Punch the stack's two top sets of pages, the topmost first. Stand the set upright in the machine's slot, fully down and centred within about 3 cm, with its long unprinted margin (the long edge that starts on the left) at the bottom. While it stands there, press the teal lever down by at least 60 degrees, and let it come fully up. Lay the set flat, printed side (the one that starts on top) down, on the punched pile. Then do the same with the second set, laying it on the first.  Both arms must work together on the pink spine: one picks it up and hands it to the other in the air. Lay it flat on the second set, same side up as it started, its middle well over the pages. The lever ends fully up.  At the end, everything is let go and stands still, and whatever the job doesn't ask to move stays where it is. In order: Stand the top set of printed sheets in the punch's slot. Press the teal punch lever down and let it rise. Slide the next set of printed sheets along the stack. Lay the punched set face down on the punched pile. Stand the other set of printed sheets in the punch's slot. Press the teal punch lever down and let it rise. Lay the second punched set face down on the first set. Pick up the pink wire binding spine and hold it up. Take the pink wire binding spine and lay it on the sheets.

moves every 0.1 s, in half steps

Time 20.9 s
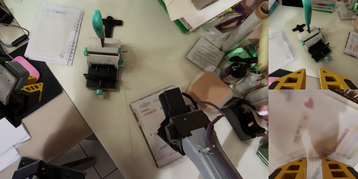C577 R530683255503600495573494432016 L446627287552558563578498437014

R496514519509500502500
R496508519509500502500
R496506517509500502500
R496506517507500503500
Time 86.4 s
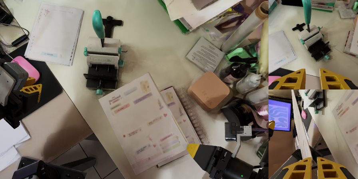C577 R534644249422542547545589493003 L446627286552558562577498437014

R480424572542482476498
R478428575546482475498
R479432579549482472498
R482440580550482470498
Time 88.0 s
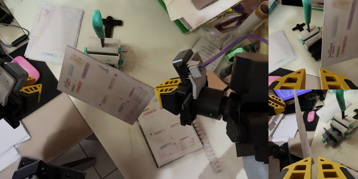C577 R513622280418547533553539575003 L446627286552558562577498437014

R480488591569476463498
R475490602568476466498
R472494609568476466498
R473506613563480469498
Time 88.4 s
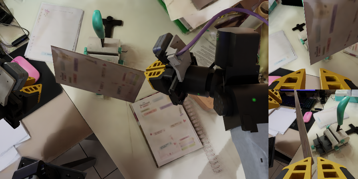C577 R507622291419549531544516589003 L446627286552558562577498437014

R478516608557484472498
R484520598550488476498
R493510578543494482498
R496506571540496485498
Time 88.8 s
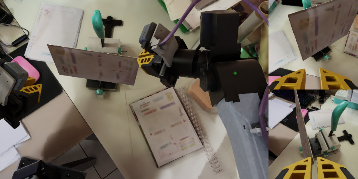C577 R504626299420552530537502593003 L446627286552558562577498437014

R495502567538498487498
R494504569536498487498
R493508567532500488498
R496506563531500491498
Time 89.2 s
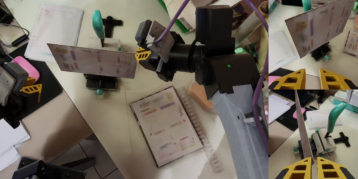C577 R503628303421552531534497594003 L446627286552558562577498437014

R498502560531500491498
R497500558531500491498
R495500557531500491498
R495502557529502491498
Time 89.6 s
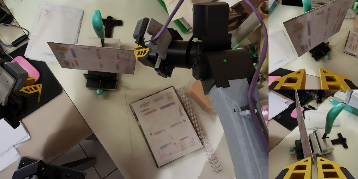C577 R502629306421552531532493594003 L446627286552558562577498437014

R498500552527502492498
R501496547525502494498
R502494545525504494498
R502492543525504494498
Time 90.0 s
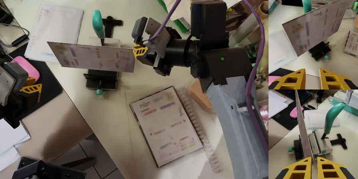C577 R502630307421553531532492595003 L446627286552558562577498437014

R502494543525504494498
R501494541523504495498
R500494537521504495498
R501494531518502496498
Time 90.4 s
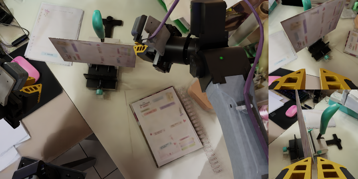C577 R502630310422553535533487594003 L446627286552558562577498437014

R499492523514502499498
R499490515510500500498
R498490509506500501498
R499494502
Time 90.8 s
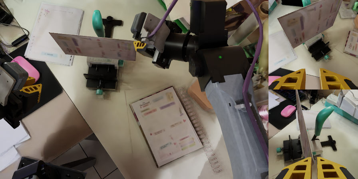C577 R502629312423551538533481593003 L446627286552558562577498437014

hold
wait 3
R503510505500500500498
R505516513
R506520517502498500498
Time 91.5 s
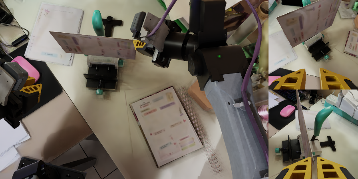C577 R502630313423551538533481593003 L446627286552558562577498437014

R505514513
R506510509506498501498
R505506505508500500498
R505510505508500500498
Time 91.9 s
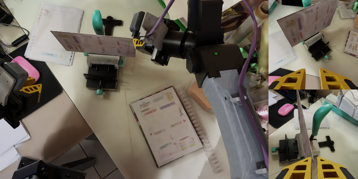C577 R502632315423551538532478592003 L446627286552558562577498437014

R506522499506500501498
R509528496
R509522494
R509508494
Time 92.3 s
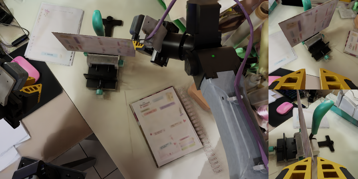C577 R502635316423550539531477592003 L446627286552558562577498437014

R507504494
R508506492
R508508492
R508508492
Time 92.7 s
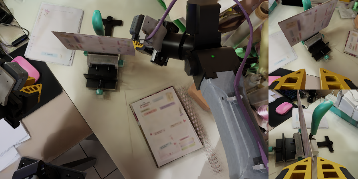C577 R502635316423550539531476592003 L446627286552558562577498437014

R506504490
R504496493
R505490497
R505490495
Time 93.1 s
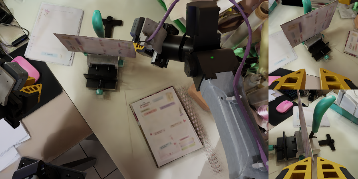C577 R502637315423550539532477592003 L446627286552558562577498437014

R503488495
R499490494
R497492497
hold
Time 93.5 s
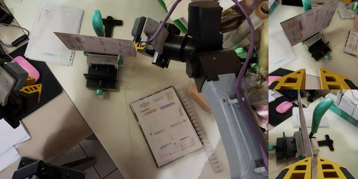C577 R503635315423550540532476592003 L446627286552558562577498437014

hold
hold
R500502500502496500499
R502504501506494499499
R502506501508496498499
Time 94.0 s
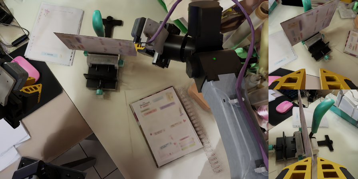C577 R503635315423550540531474592003 L446627286552558562577498437014

R502506501508496500499
R502512501506498501499
R502514501506498501499
R503512503506500501499
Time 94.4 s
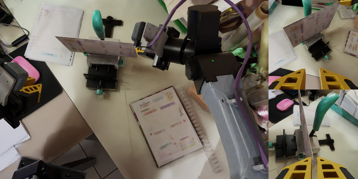C577 R503638314423550539530474592003 L446627286552558562577498437014

R501510506
R501506506
R501506506502500501499
R501508506
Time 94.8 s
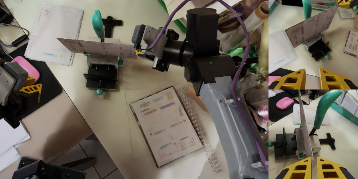C577 R503640314423550539529473592003 L446627286552558562577498437014

R501510506500500502499
R501510506
R501508506
R501506506
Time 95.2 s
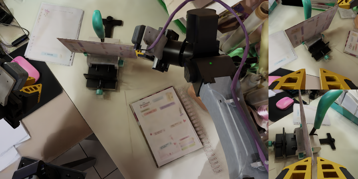C577 R503641314423550539529473592002 L446627286552558562577498437014

R501506506
R501506506
R501506506
R501506506
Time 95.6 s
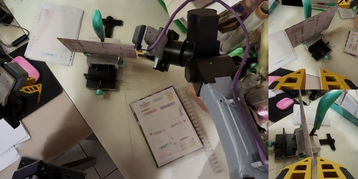C577 R503641314422549539529473592002 L446627286552558562577498437014

R501506506
R501506506
R501508506
R501508506
R501506506
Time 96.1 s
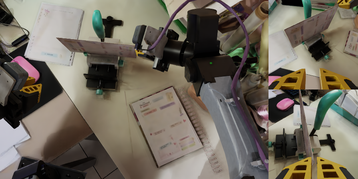C577 R503641314422548539529473592002 L446627286552558562577498437014

R501506504
R503502503
hold
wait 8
R500500502500502498525
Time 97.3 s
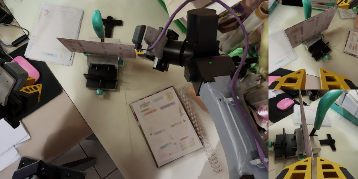C577 R503641315422548539529473592005 L446627286552558562577498437014

R500502502500502498525
R500500500498500500517
R495500495
R494500493
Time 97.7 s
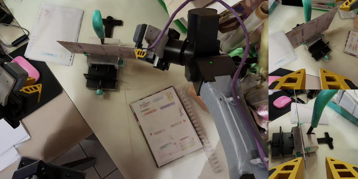C577 R504642316423549541530472591026 L446627286552558562577498437014

R494498493
R510486483497496503511
R529474475499496502512
R549460464499496502507
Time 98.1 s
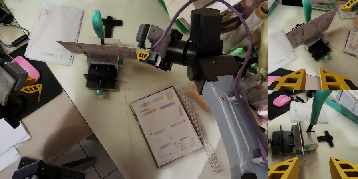C577 R507642316424550541532474591037 L446627286552558562577498437014

R561444453
R542438451502492501500
R536444434502496501500
R537460420496500499500
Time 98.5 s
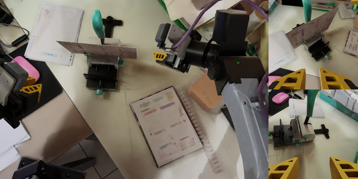C577 R517638313425551543535474590037 L446627286552558562577498437014

R541478410492504500500
R545500401481514496500
R542516400474522494500
R538524399469528491500
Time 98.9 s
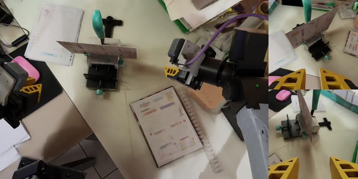C577 R524637301430555546541478588037 L446627286552558562577498437014

R541526402467536489500
R544530406464540488500
R546536405462542486500
R548540405460544487500
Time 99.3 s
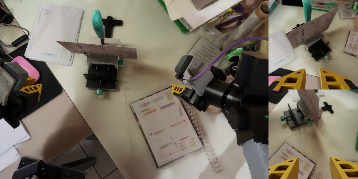C577 R530639290442564550555486582037 L446627286552558562577498437014

R551544400460544487500
R537536422467534491500
R539536419471530490500
R544538414472530492500
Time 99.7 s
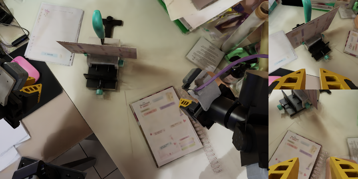C577 R535641282453572551567491574037 L446627286552558562577498437014

R545540410472528492500
R545534403473526492500
R545534401473524492500
R548536396474522494500
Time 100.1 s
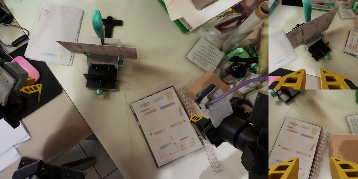C577 R544645270464578551578495563037 L446627286552558562577498437014

R547536393474520494500
R543536392474516494500
R538538391474512494500
R536540389474510494500
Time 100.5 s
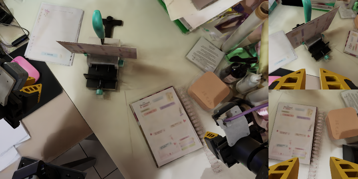C577 R554647259473583549586498551037 L446627286552558562577498437014

R533542388474510494500
R529540388476508493500
R524548392474506494500
R518552399474506496500
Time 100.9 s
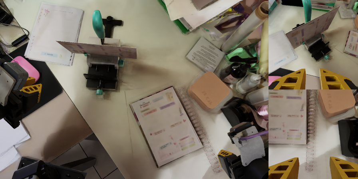C577 R562650248481586547591497542037 L446627286552558562577498437014

R510556409475504498500
R501546424479500499500
R489544443484498500500
R480544459486496501500
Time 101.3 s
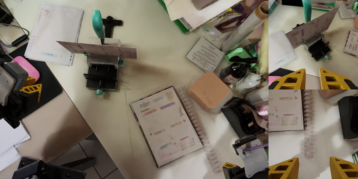C577 R567657239486590541593498536037 L446627286552558562577498437014

R476546469486496501500
R482540475490496500500
R487534480492498500500
R488530484493500497500
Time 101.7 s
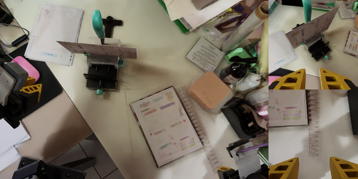C577 R565662237485592537593501536037 L446627286552558562577498437014

R491528486
R489530486
R491528486
R489522486
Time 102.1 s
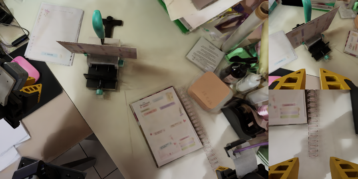C577 R565665237485592536593501536037 L446627286552558562577498437014

R489514488
R489510488
R489510486
R487512487
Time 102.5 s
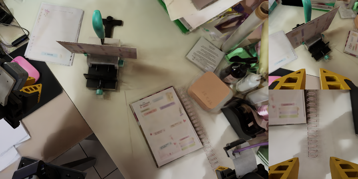C577 R565665236486592536593500536037 L446627286552558562577498437014

R487510487
R491506490
R494504493
R497502495
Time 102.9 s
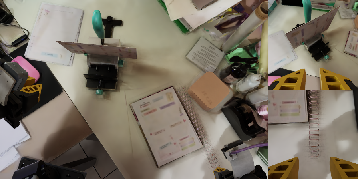C577 R565666236487592536593500536037 L446627286552558562577498437014

R497502497
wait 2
L520500514492488502500
L541502527487476505500
L555502543481464508500
L543502552480446511500
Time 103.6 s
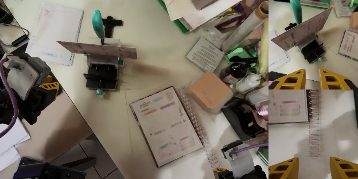C577 R565666236487593535593500536037 L456629288551565557577496436014

L528502565480434513500
L520494577483428514500
L521492590485428516500
L522494594487430515500
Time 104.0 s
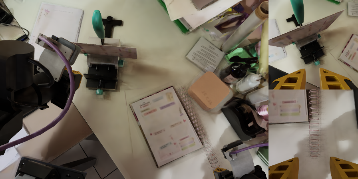C577 R565666236487593535593500536037 L466631296533577554589494454014

L504490571496442511500
L500490570500448508500
L504490571500454508500
L515492574498460509500
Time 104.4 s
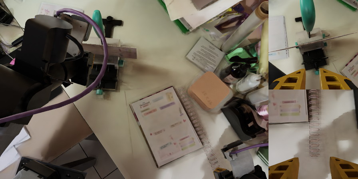C577 R565666236487593535593500536037 L470632307519581556596496473014

L516510576496470509500
L504518577498478509500
L493510557502482508500
L491516558505488505500
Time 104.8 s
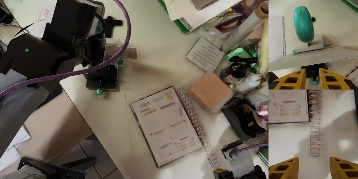C577 R565666235486593535593500536037 L474637315513584552598498479014

L487516567509488504500
L488514591509490502500
L496512606509492502500
L500498586511496502500
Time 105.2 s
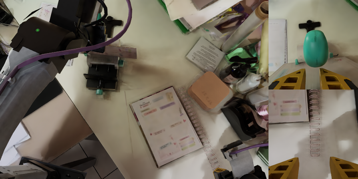C577 R565666235486593535593500536037 L473641326510585552599498483014

L503496583511498502500
L502498590511500502500
L504502596509500502500
L504514598506500501500
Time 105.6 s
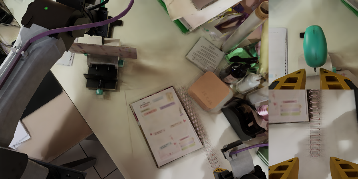C577 R565666235486593535593500536037 L474643336509585552599499484014

L504522596504500501500
L502524588
L503536583499500502500
L503546582495500503500
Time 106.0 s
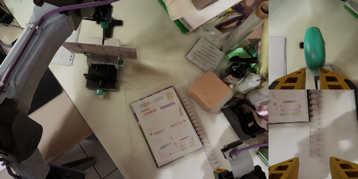C577 R565666235486593535593500536037 L476648348510586551599498484014

L501548576493500504500
L494562561491500506500
L490560545489500507500
L490556537491500506500
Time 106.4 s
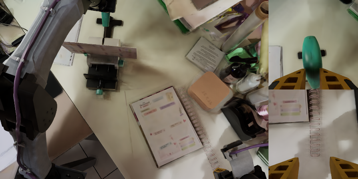C577 R565666235486593535593500536037 L477655357509588547599498484014

L489554533491500506500
L488548527493500506500
L489546523493500506500
L488544519493500506500
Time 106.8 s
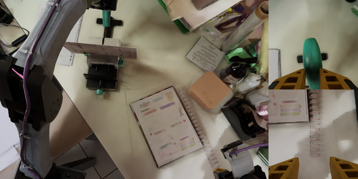C577 R565666235486593535593500536037 L477658360509589545599498483014

L488544517493500506500
L488546517493498506500
L488548517493498506500
L488548517493498506500
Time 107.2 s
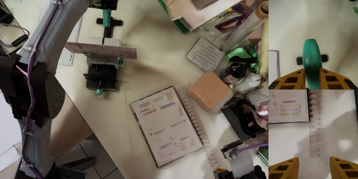C577 R565666235486593535593500536037 L478661361509589544599498483014

L487544515493498506500
L486540511495498505500
L486536509495498505500
L485534508495498505500
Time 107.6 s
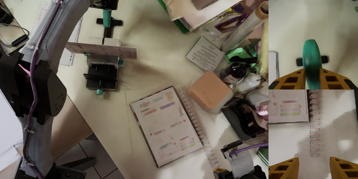C577 R565666235486593535593500536037 L478662362509590543599499483014

L485534508495498505500
L485534508495498505500
L487532507495500505500
L487528505495500505500
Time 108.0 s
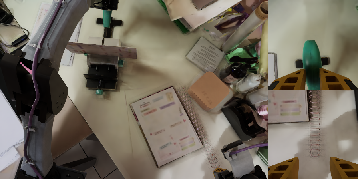C577 R565666235486593535593500536037 L478664363509590543599498483014

L488518501
L487508497
L488504494
L488504494
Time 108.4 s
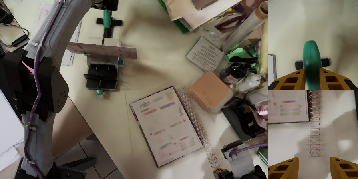C577 R564666235486593535593500536037 L478665363509590542598499482014

L488504494
L488502494
L490502494
L490502494
L491502496
L491502498
L491502498
L492470481504498501500
L490436465510498500500
L488408441516498498500
L491376426524498497500
L506362419533500490500
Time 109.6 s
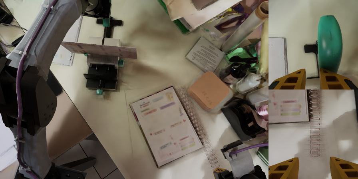C577 R564666235486593535593500536037 L470660352503592540599504485014

L525362420540504487500
L537380428537506483500
L545394438535506482500
L551404453532506480500
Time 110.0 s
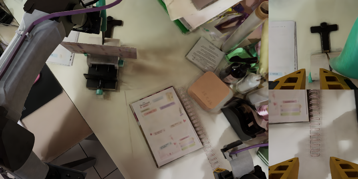C577 R564666235486593535593500536037 L466651337500590543599506485014

L552412449532506480500
L550414441534504478500
L549418454532504478500
L545402457534504478500
